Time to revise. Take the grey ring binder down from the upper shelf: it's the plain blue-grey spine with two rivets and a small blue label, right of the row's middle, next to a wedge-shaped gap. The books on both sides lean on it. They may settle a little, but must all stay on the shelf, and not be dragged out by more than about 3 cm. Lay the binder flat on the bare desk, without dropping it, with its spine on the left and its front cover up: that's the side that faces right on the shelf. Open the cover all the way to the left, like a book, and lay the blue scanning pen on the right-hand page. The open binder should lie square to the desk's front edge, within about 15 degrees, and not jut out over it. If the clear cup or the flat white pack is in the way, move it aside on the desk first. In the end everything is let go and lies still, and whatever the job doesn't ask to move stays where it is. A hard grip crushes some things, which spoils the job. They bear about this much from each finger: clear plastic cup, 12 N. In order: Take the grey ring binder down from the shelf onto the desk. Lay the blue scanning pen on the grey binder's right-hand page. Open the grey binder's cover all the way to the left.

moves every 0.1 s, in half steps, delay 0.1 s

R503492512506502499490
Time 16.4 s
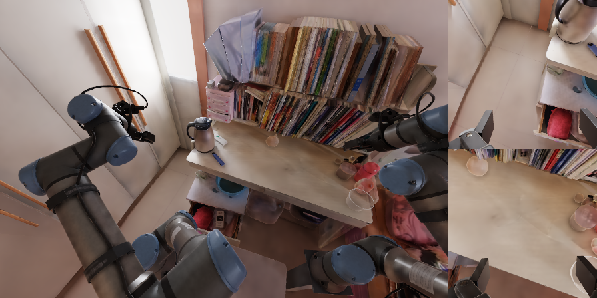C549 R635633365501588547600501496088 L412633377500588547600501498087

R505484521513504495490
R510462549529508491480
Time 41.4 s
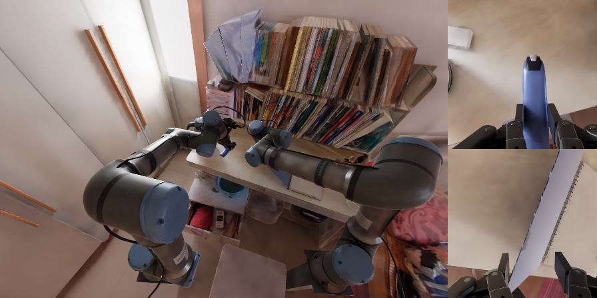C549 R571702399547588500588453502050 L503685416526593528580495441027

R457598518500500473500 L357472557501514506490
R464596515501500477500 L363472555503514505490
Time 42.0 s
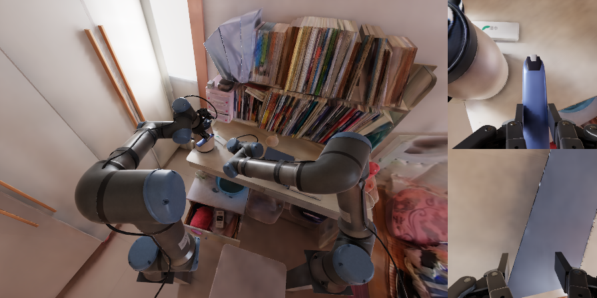C549 R562724402564577501577436502050 L473679428526593527574499433027

R467518510
R460508514
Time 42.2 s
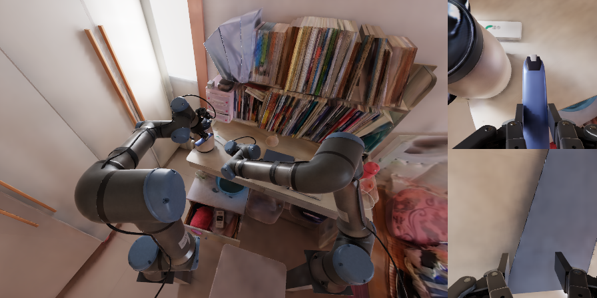C549 R560728403565576501576435502050 L472679429525593527574500432027

R462482515
R468464514
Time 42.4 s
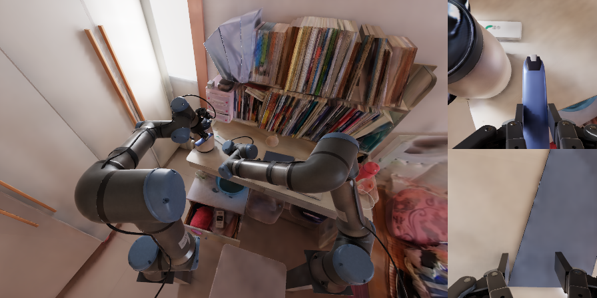C549 R555729404565576501576435502050 L472679429525593527574500432027

R480452509
R485452506
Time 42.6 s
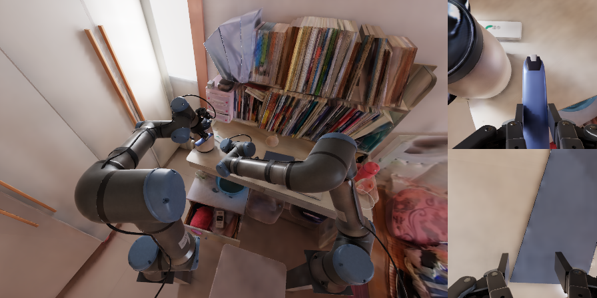C549 R553725405565576501576435502050 L472679429525593527574500432027

R494470501
R496486501
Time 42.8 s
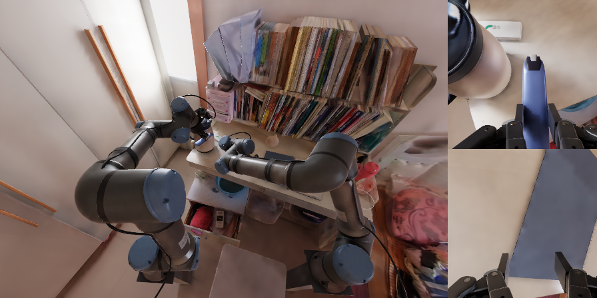C549 R552722406565576501576435502050 L472679429525593527574500432027

hold
hold
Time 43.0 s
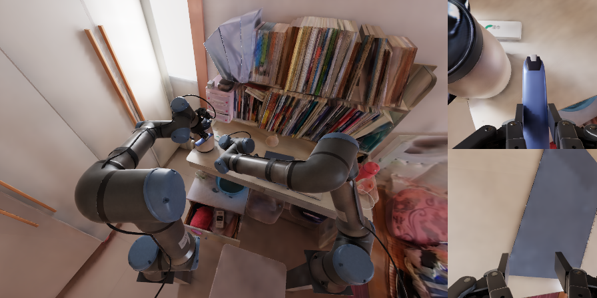C549 R552721406565576501576435502050 L472679429525593527574500432027

R507484496 L516502496
R515470492 L531504491
R537440483 L527504494
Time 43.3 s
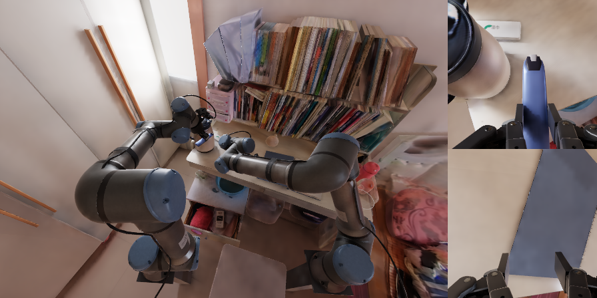C549 R552719406565576501576435502050 L473679428526593527574499432027

R555418479 L511504495
R585402467503500505500 L544510487
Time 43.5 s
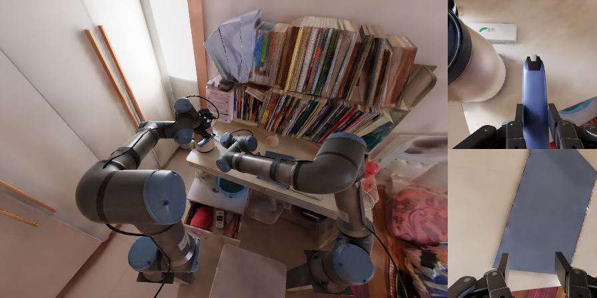C549 R555714404565576501576435502050 L476679428526593527574499432027

R601404459504500509500 L586516473
R624420450508500517500 L634524460
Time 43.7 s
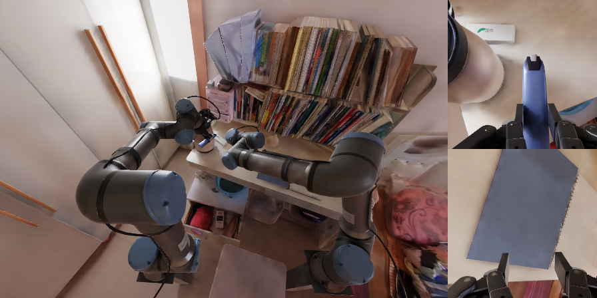C549 R563705401563577502577437501050 L480680427525593527574500432027

R632434448511502520500 L648528455
R641446444514502523500 L661530451
